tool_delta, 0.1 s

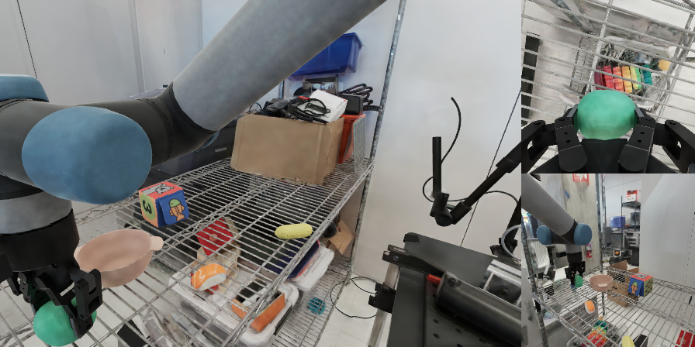R -250 316 256, 0 100 0, -96 0 29, 55. Camera 358, 2 36 93, 100 -4 0

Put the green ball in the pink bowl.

R500499506501500500525
